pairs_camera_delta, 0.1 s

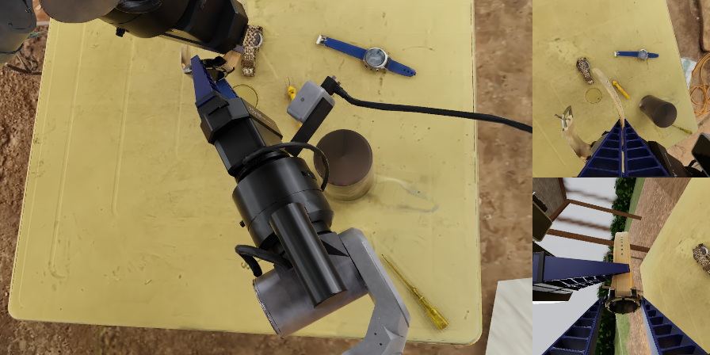R -67 -126 730, -38 -84 38, 42 20 88, 49. L -35 -154 721, 47 7 88, 83 31 -47, 4. Camera 855, -19 -24 -95

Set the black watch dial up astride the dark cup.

R: grip=-17 | L: position x=+0 y=+0 z=+0 rotation rx=+0.0 ry=+0.0 rz=+0.0 grip=+28
